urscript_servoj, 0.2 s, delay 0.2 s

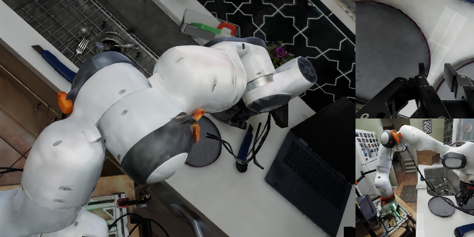R joints -21 23 -49 -104 20 118 -149, 562 275 54, 0 -1 -100, -33 -95 1, 32. Camera 1 0 856, 40 29 -87, 92 -12 38
servoj([-0.3650, 0.4065, -0.8468, -1.8134, 0.3562, 2.0574, -2.5939])
rq_move(163)

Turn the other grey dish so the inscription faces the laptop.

servoj([-0.3726, 0.4252, -0.8314, -1.8328, 0.3734, 2.0931, -2.6028])
